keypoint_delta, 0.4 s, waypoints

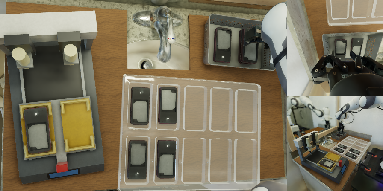R 542 794 219, -1 100 -2, -99 -1 10, 69. Camera 868, 23 97 7, 97 -23 0

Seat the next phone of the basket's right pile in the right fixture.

R501532500497500506506501503
